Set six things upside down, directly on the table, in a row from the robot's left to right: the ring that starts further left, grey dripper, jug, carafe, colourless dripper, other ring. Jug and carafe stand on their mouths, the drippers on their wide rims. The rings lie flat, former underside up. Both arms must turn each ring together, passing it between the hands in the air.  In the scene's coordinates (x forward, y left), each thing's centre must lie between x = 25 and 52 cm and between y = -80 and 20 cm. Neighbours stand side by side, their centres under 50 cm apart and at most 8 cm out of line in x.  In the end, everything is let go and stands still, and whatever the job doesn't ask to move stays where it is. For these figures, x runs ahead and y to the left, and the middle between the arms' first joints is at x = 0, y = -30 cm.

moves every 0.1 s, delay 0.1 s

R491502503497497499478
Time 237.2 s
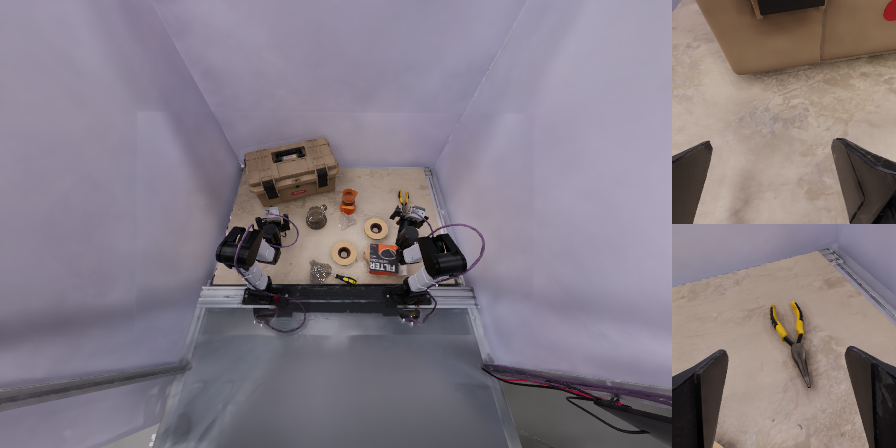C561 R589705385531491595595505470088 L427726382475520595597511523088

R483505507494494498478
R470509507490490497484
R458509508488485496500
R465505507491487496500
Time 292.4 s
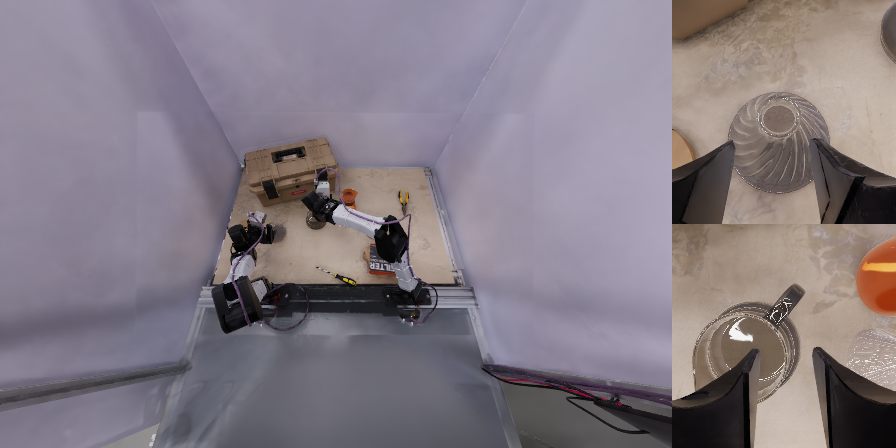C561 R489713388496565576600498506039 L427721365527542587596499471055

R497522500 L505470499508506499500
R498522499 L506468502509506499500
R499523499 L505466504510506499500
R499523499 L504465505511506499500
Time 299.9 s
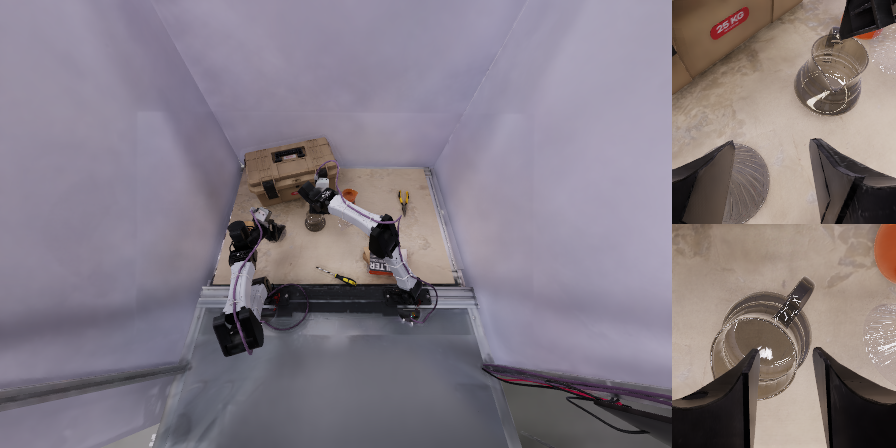C561 R486712386497578563600504500039 L443701362549527583587497450055

R503524498500499493500
R503524498499499494500
R502521499500500495500
R502520499500500496500
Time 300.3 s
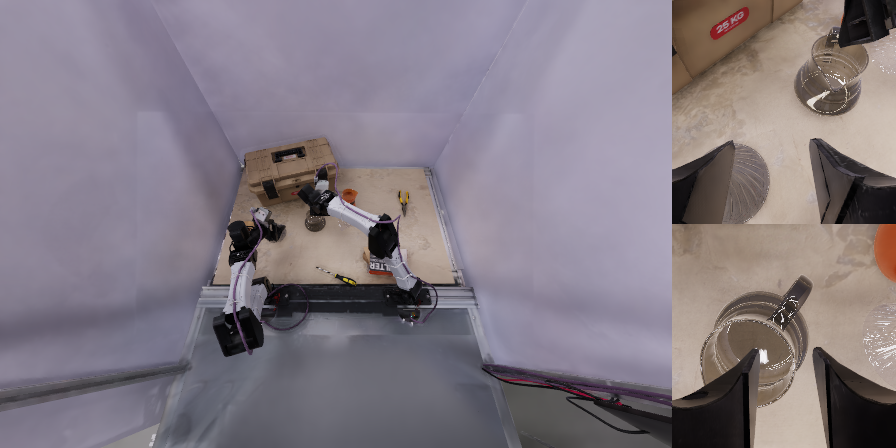C561 R486715386498578563600502500039 L443701362549527583587497450055

R502519499500500496500
R502517498500500496500
R501514499500499496500
R502512499500499496500
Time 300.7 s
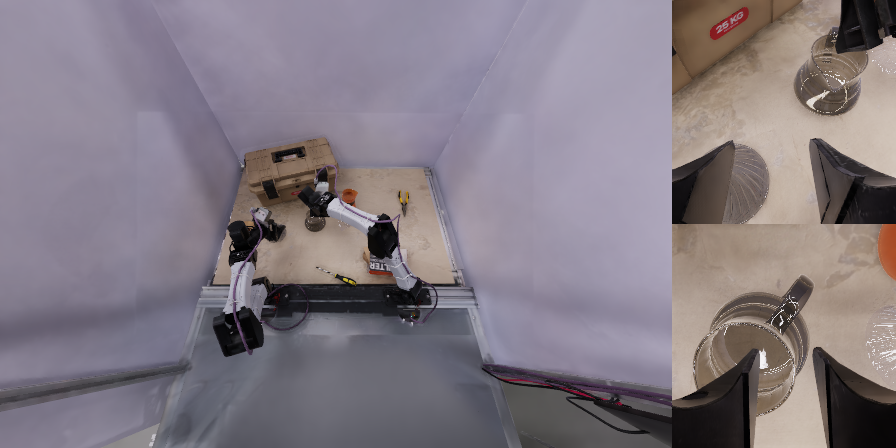C561 R486718386499578563600502500039 L443701362549527583586497450055

R502512498500499496500
R503511498499500495500
R503510498499500495500
R503509498500500496500
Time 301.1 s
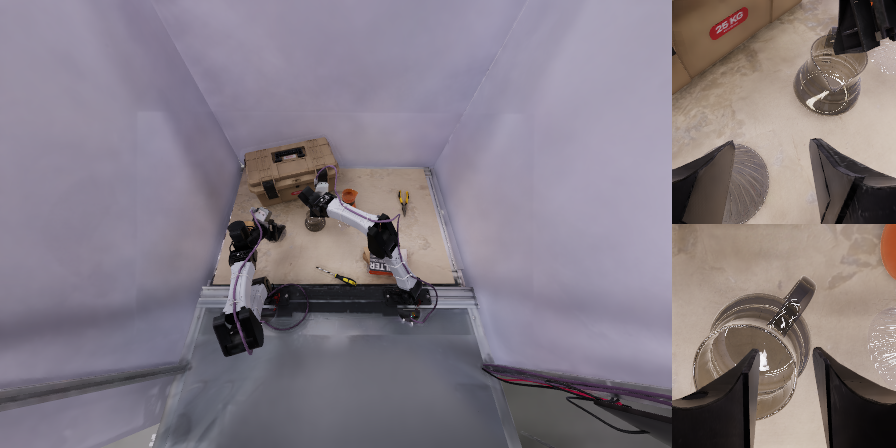C561 R486719386498578563600502500039 L443701362549527583586497450055

R503508498500500496500
R502506498500500496500
R502506498499499497500
R502506498
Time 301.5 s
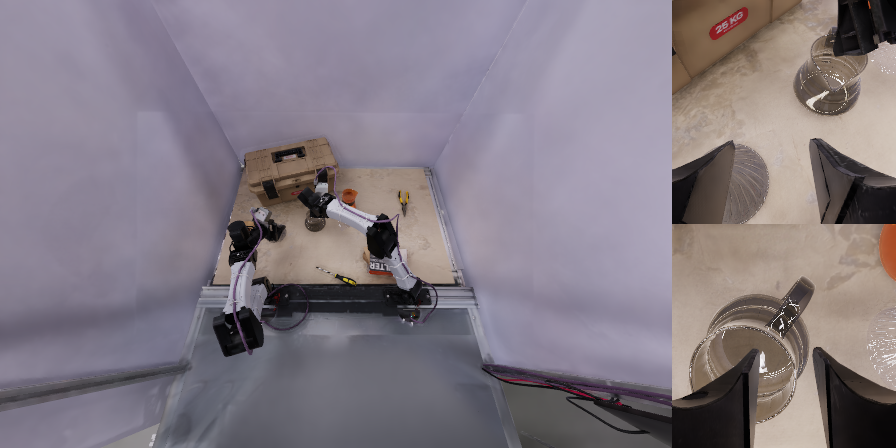C561 R486720386500578563600500500039 L443701362549527583586497450055

R502502499
R502499499
R502498499
R502498499
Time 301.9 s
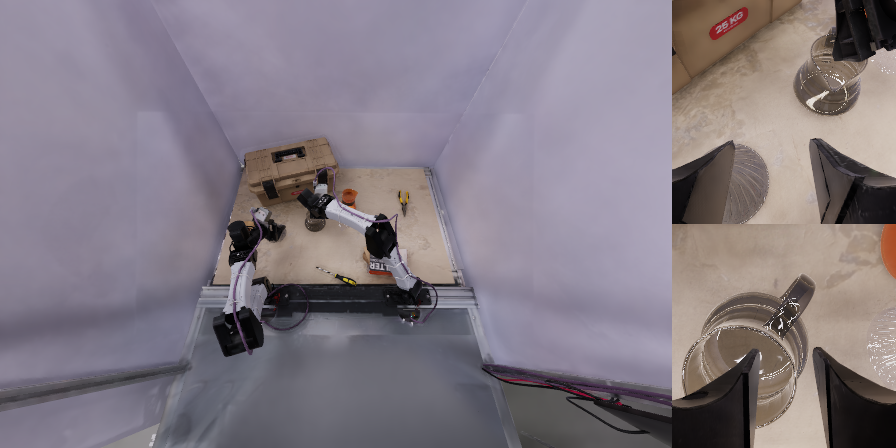C561 R486721386501578563600498501039 L443701362549527583586497450055

R501498499
R501498500
hold
R500498500
R500498500
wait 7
R500498500500500500460
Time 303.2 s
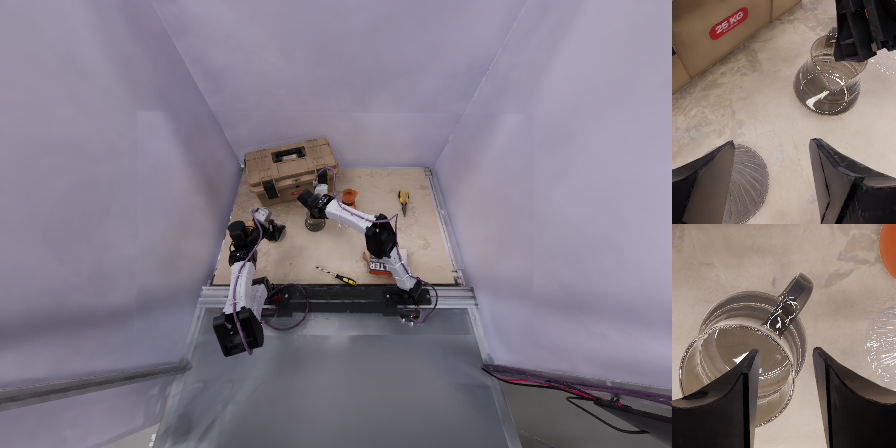C561 R486721386501578562600498501039 L443701362549527583586497450055

R500498500500500500460
R500498500500500500474
R500499500501500500494
R499498501501500501494
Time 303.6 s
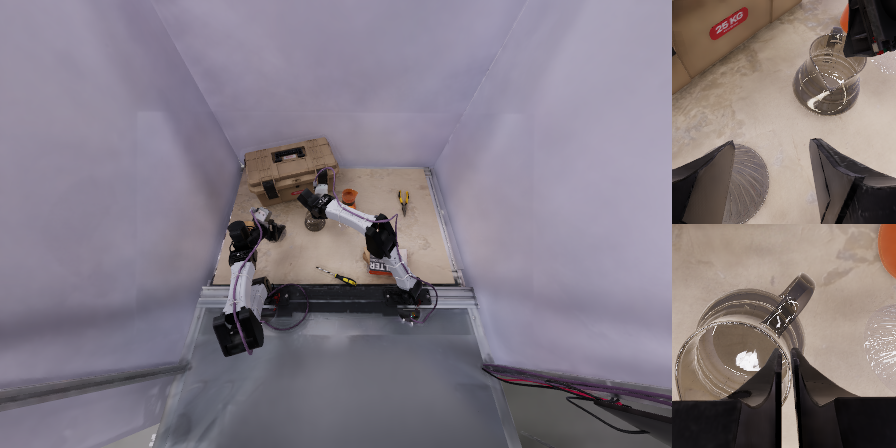C561 R487721386501578562600497501006 L443701362549527583586497450055

R499498501501500501494
hold
R499498501
hold
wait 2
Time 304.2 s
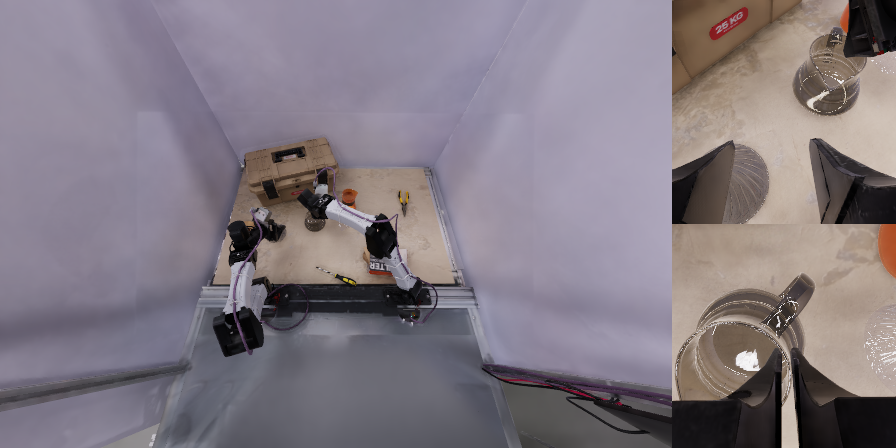C561 R487721386501578562600497501006 L443701362549527583586497450055

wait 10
R499492501
R499486501
R502471500498501504494 L507497499502502498500
R504457499495502508494 L514494498503505497500
R503459498496502508494 L513494499503505497500
R508460496493504513494 L518489499505506495500
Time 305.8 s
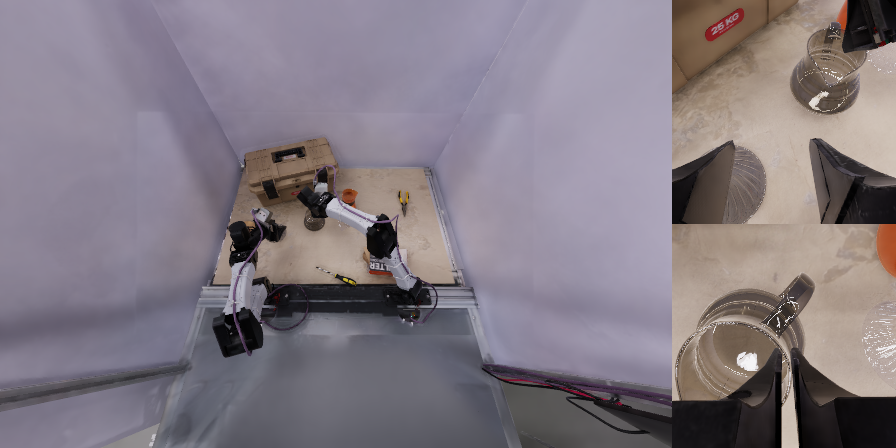C561 R486717385499579561600499502006 L445701361551526582585497448055

R514464494489506516494 L520487498506507494500
R517466493486507520494 L525485496507508492500
R518468491484508523494 L526482496507509492500
R516472489483508524494 L524481496507508492500
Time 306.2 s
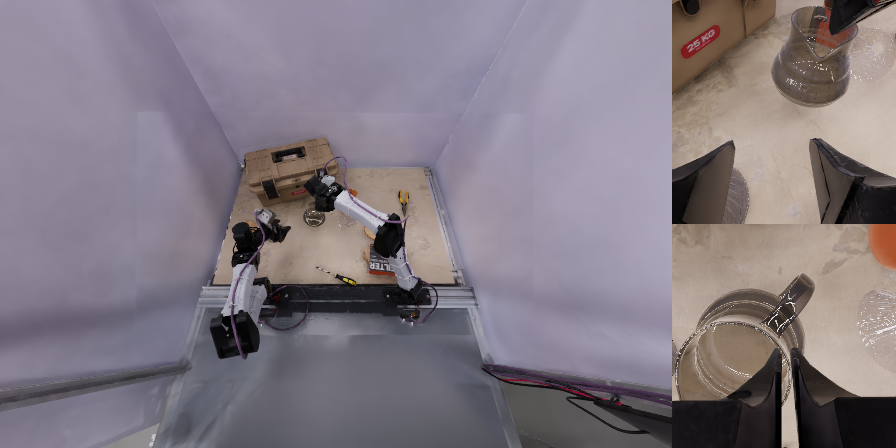C561 R490706385490583555599513498006 L451699360558520579581495441055

R513475485481507524494 L523480496507508492500
R510477484481506524494 L522481495507508492500
R509479483481505525494 L523481495507508492500
R509479482480505525494 L523480495507508492500
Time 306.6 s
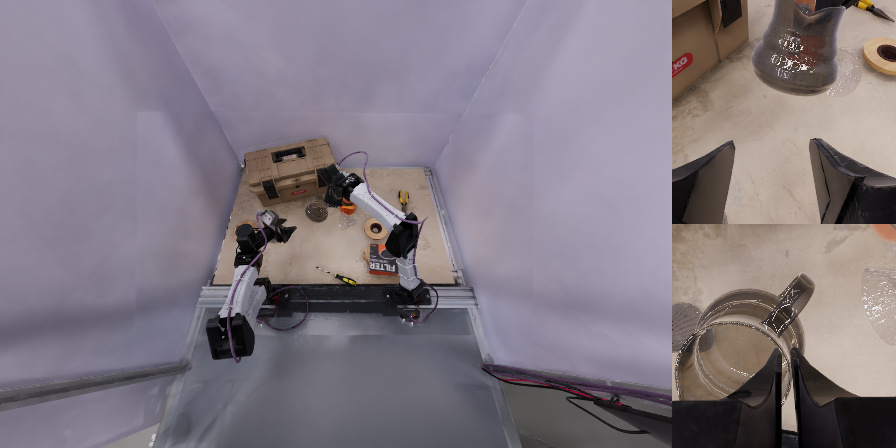C561 R496697384476586546594532488006 L458695358566512574575494434055

R508475483481505526494 L523480495507508492500
R503471483481505527494 L522479496506507492500
R502471480481504527494 L523479497506507492500
R499470478480504527494 L524478498506507492500
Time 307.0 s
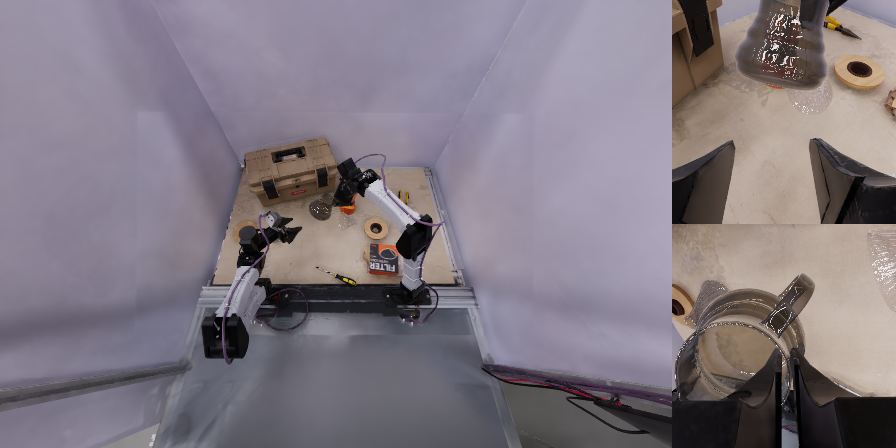C561 R502691381462586535585547476006 L466690356574503568568494427055

R497469476480503528494 L523480500506506491500
R497467476480503528494 L522481501506505491500
R498466475479503529494 L521480501506504491500
R499462477480502529494 L519479501507503491500
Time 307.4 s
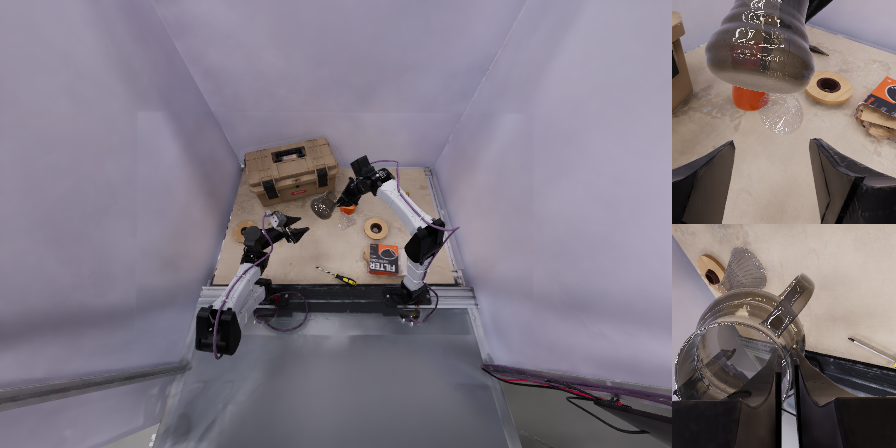C561 R506684375447581525572558463006 L474686354581496558558494419055

R500460479480502530494 L518478501507502491500
R500459479480501530494 L517477501507502491500
R500459478479501530494 L518477501507502491500
R499459476479500530494 L519475503506502490500
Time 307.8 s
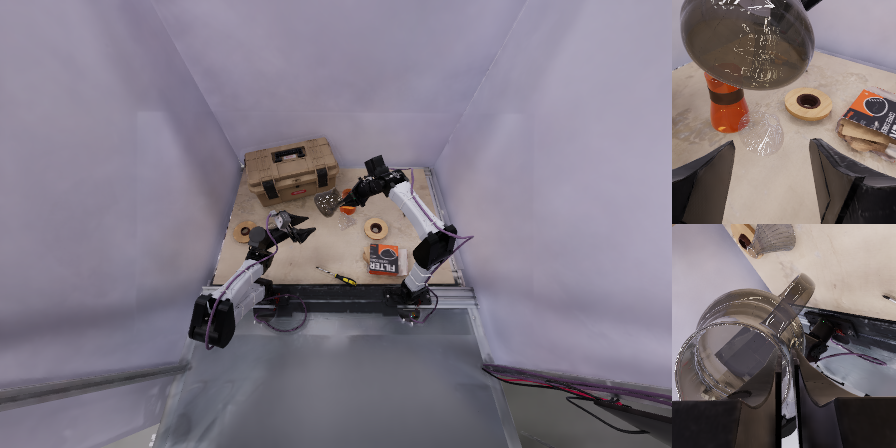C561 R509676370433572518557566450006 L482683352585489551551494414055

R499459475478499530494 L521472504506502490500
R498462476479498528494 L520468506507501490500
R497464478481497526494 L519462508508501489500
R495471483484496522494 L513461510508499490500
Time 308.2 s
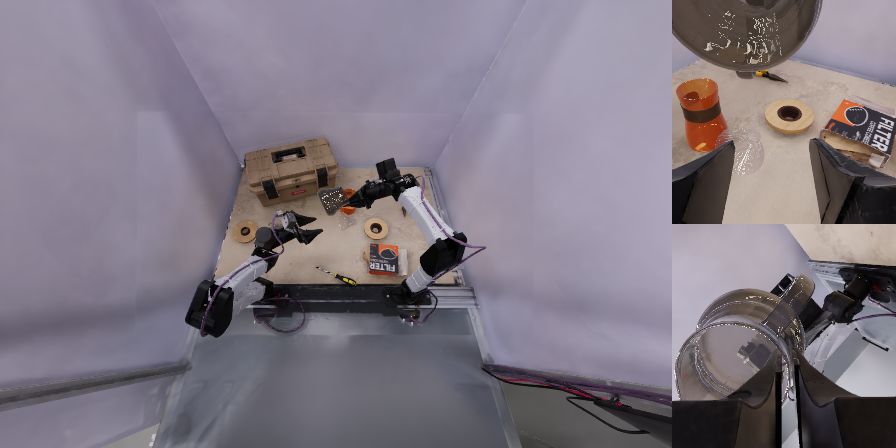C561 R512668364420559511541567438006 L489681350589484544543494410055

R495477487487496518494 L508464510507497491500
R495481491489496515494 L505468509506497492500
R496484493491496513494 L504472509505497493500
R497485493492496511494 L503475510504497494500
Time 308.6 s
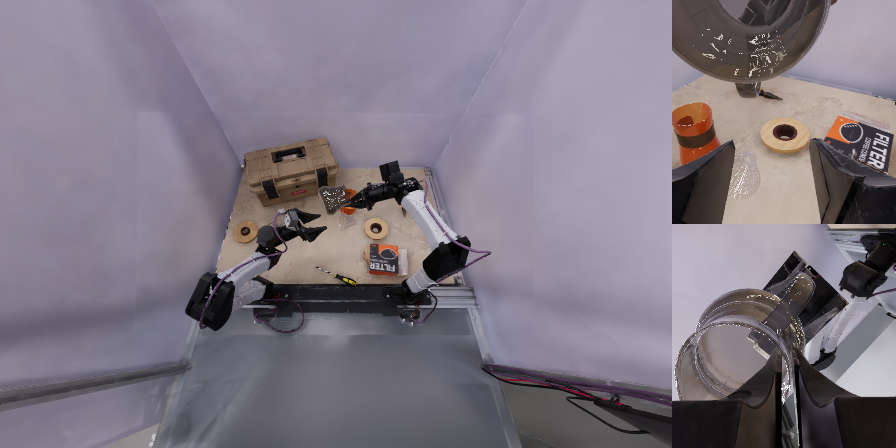C561 R511665361414551507534565432006 L493676351589479541541496409055

R497486494492496511494 L503477510503497494500
R497486494493496510494 L502478509502496494500
R497488495494496509494 L501480508502496495500
R497489496495496508494 L499481508502496495500
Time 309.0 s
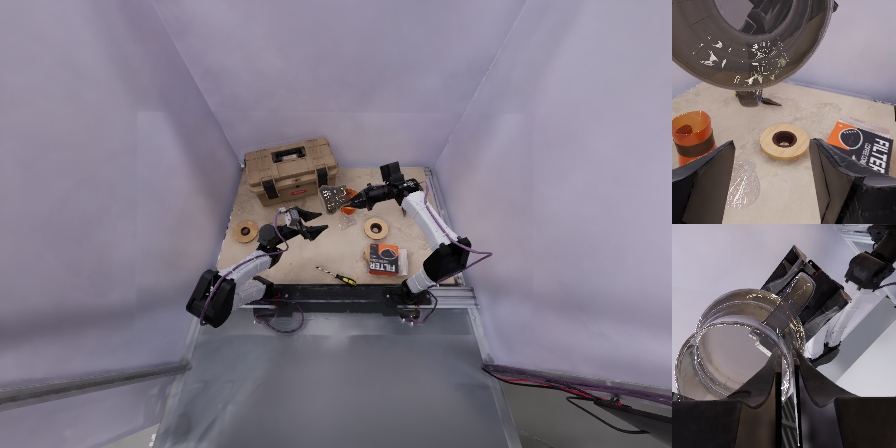C561 R511664361413549505532565431006 L494675351589477540540497408055

R498489496495496508494 L498482508502496495500
R498490496495495508494 L498482508502496495500
R498491496495496507494 L498482508502496495500
R497493496496496506494 L498484508502496496500
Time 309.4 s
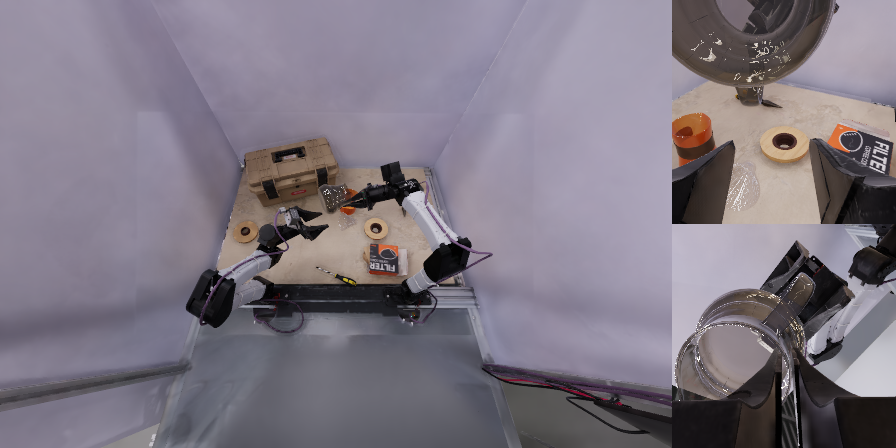C561 R511663360412547504531565430006 L494673352588476540541497409055

R497495497497497504494 L499489505501497497500
R498498499498497503494 L500496503
hold
R499502502
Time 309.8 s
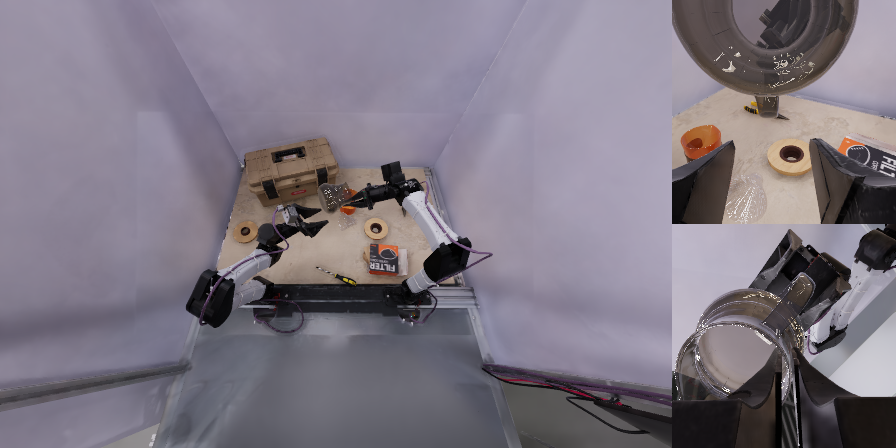C561 R511660359409542501530564429006 L494670353586472543544497410055

R500502502
hold
hold
hold
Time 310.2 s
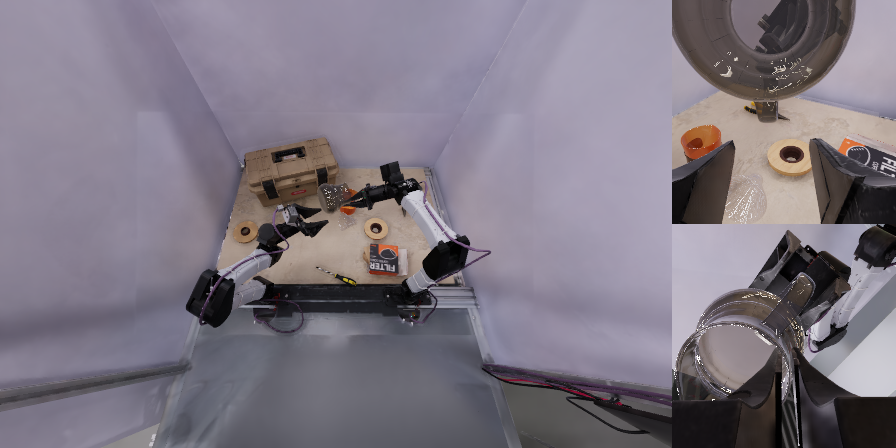C561 R510661360409542499530563428006 L494670353586472543544496410055

hold
hold
hold
hold
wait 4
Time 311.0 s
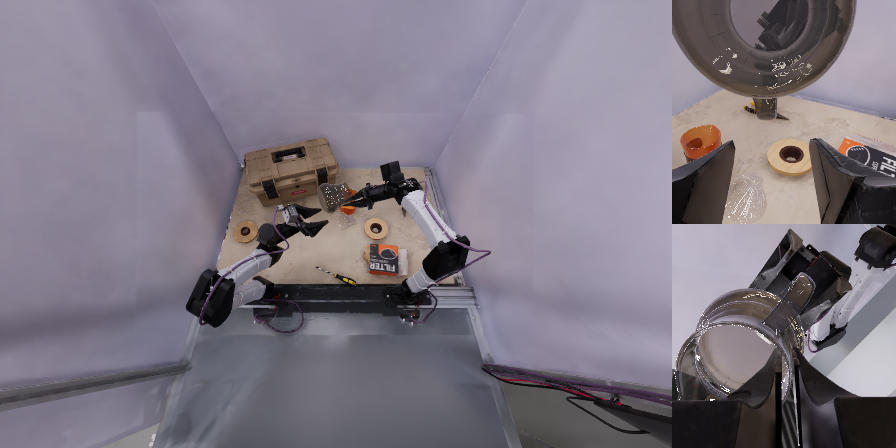C561 R510661360409542500530564429006 L494670353586472543544496410055

L507504505499500502500
L513507509499500503500
L512506510499500503500
L511503511
L509498510501497501500
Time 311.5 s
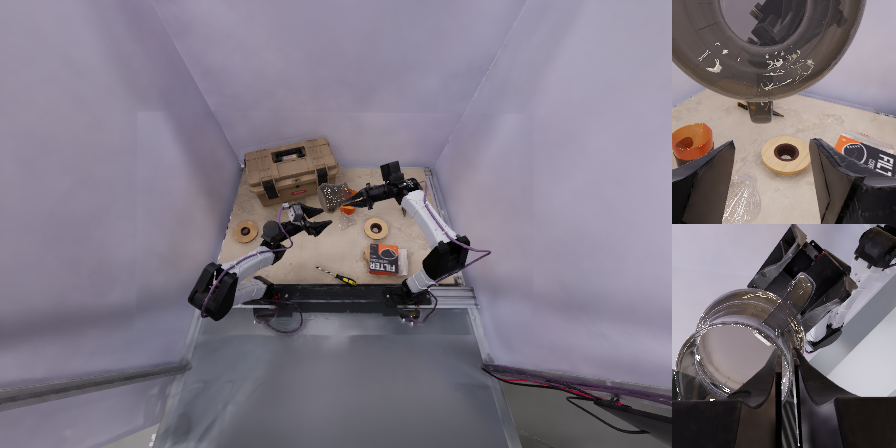C561 R510661359409542499530564429006 L498672355588475541541495409055

L510496509501497501500
L507498509500497501500
L505499509500496501500
L505499509500497501500
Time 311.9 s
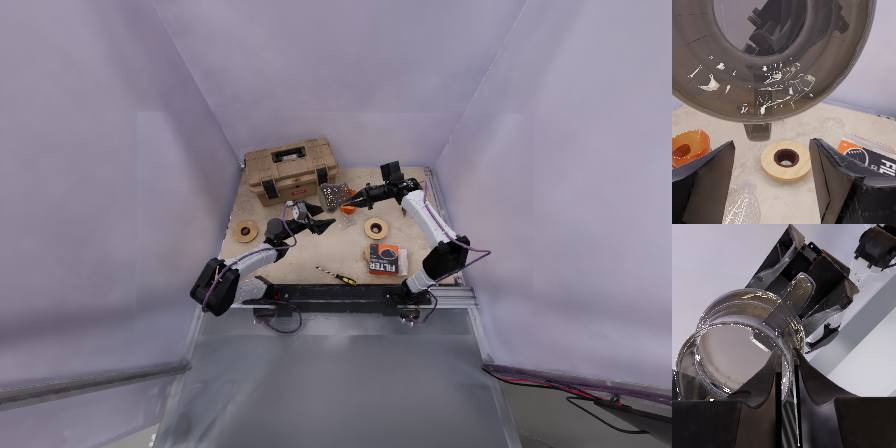C561 R510661359409542499530564429006 L501670356588475541541495409055

L506499508
L504499508
L503500507
L502500506
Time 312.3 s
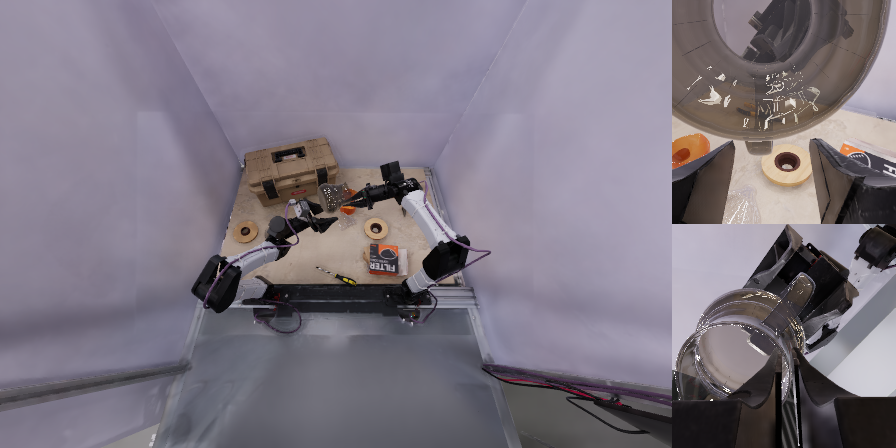C561 R511661360409542500530564429006 L503670357588475541541495409055

L502500506
L500501505
L499501505
L499501504
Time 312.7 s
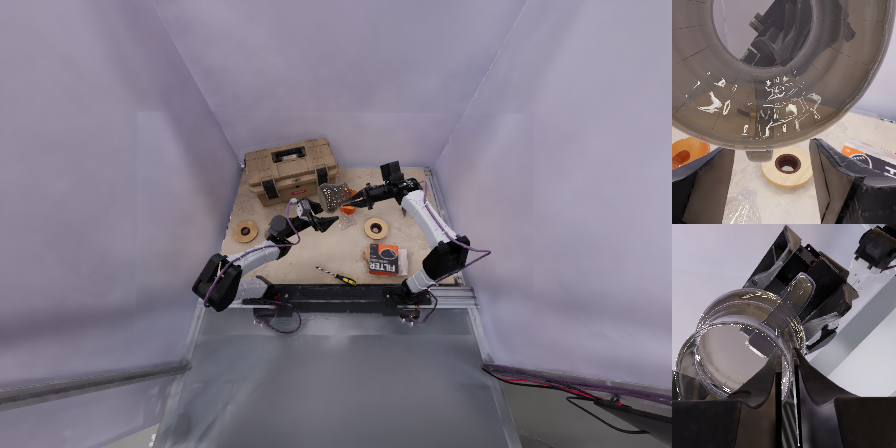C561 R511661360409542500530564429006 L504669358588475541541495409055

L499501504
L499501503
L499500502
hold
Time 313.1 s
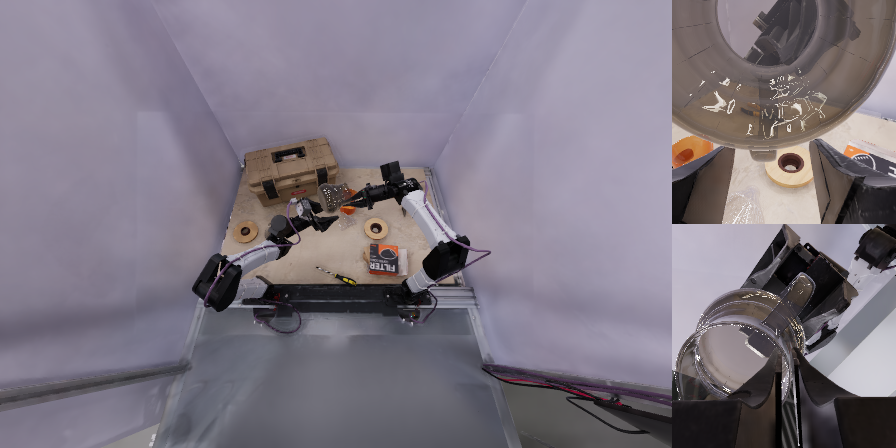C561 R511661360409542500530564429006 L504670359587475543543496410055

hold
hold
hold
hold
L500499499500500499460
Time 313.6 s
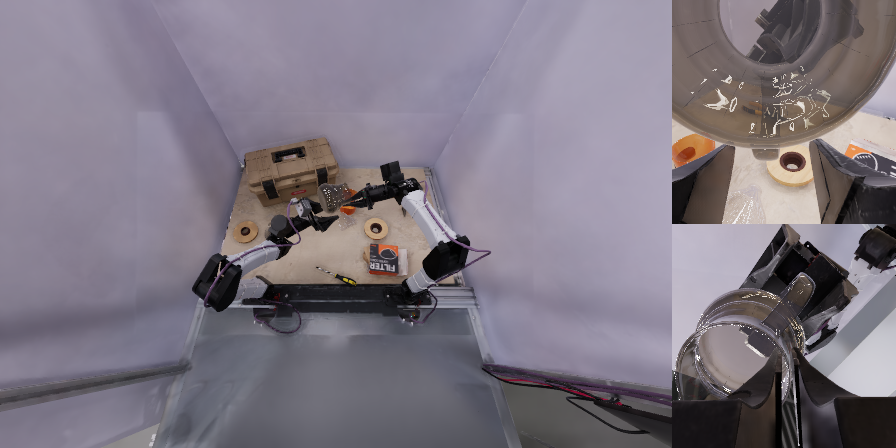C561 R511661360409542500530564429006 L504670359587476543543496410055

L500499499500500499460
L500499499500500499460
L500499499501501499482
L501499497501501499485
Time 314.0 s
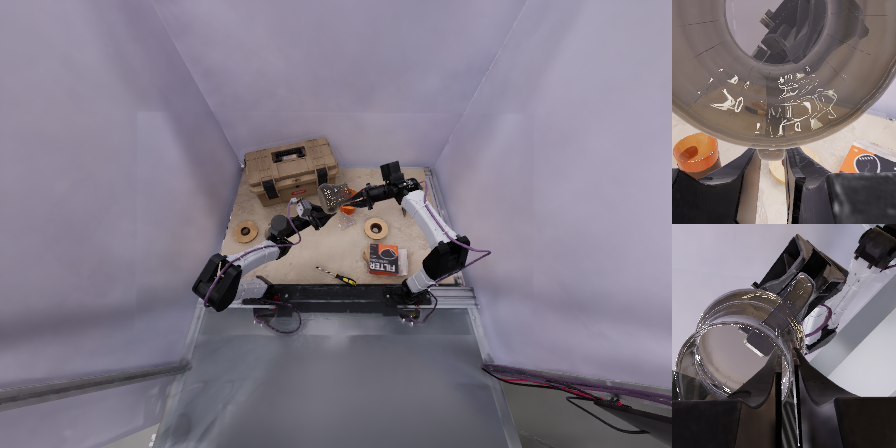C561 R511661359409542500530563429006 L503670359586476544545495411015

L501499497501501499485
L501499497501501499485
L501499497
L501499497
L501499498
L501500498
L500500498
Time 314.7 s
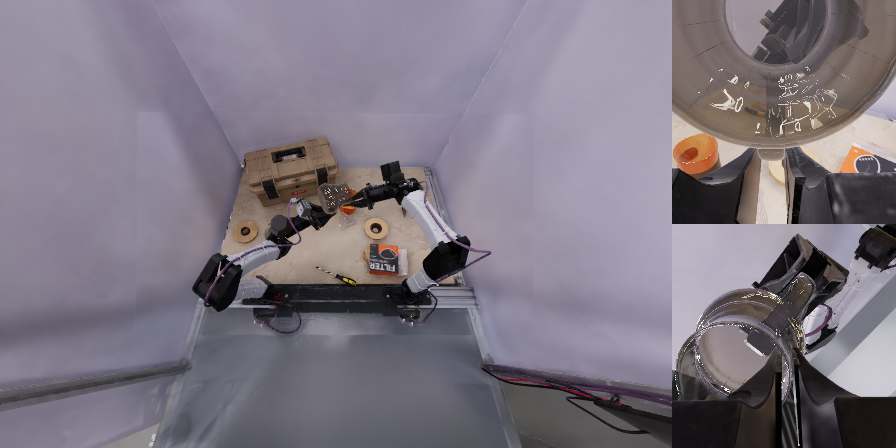C561 R511661359409542500530564429006 L503670359586475544545496411015

L500500498
L500500498
hold
hold
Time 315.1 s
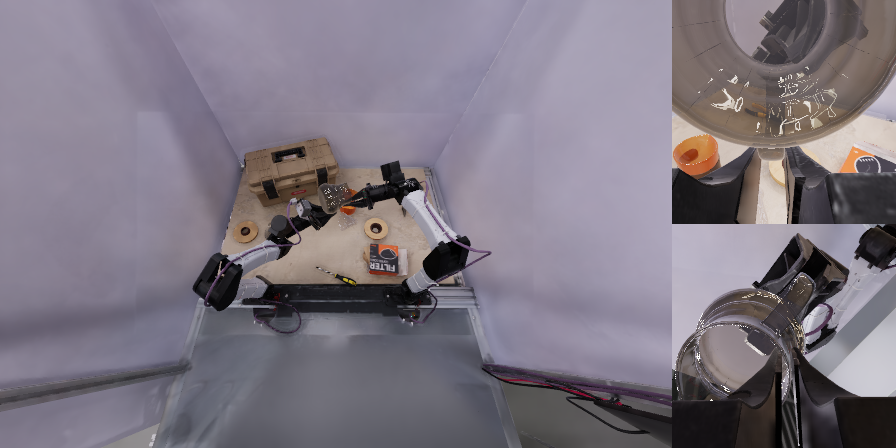C561 R511661359409542500530564429006 L503670359586475544544496411015

hold
hold
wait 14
R499501501500501499534
R499501501500501499534
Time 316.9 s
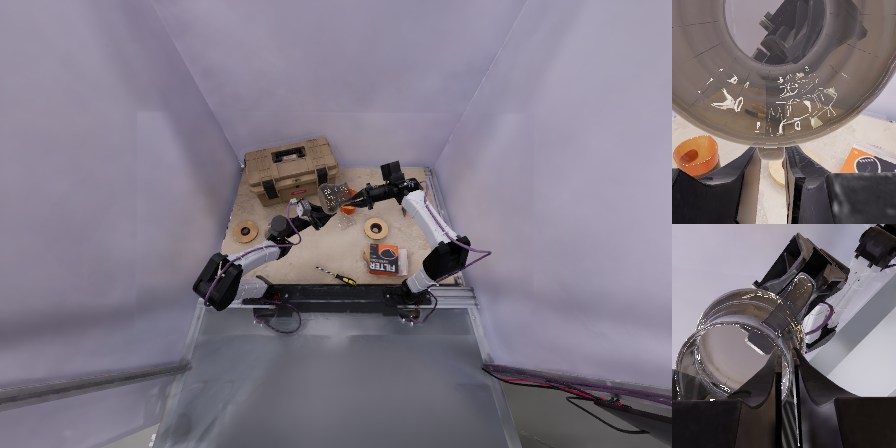C561 R511661359409542500530564429008 L503670359586474544544496410015

R500501501499501499529
R501502499 L498497503
R501502498497500499500 L497495504
R501502497497500499500 L497495503
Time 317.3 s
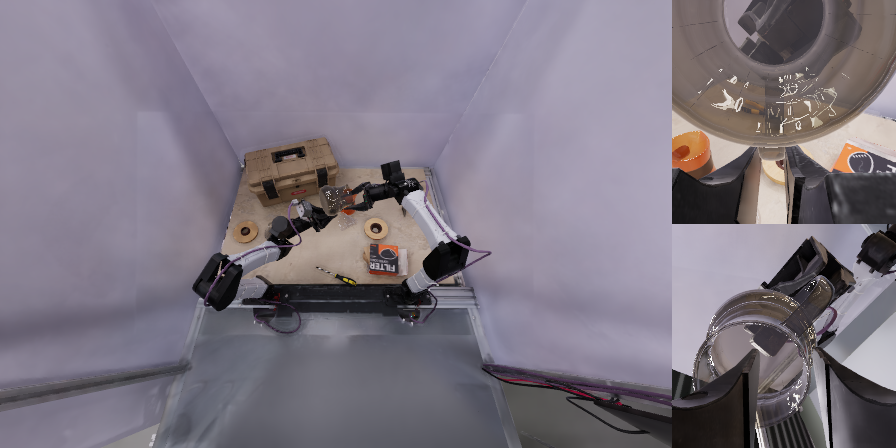C561 R511660360409542501529566430039 L504671358587476542543495410015

R501502497 L498495503
R506503500497500499500 L498495502
R510503502 L498496502
R518504507 L499496502
R526507512 L499496503
R528515513499499499500 L493501503498498502490
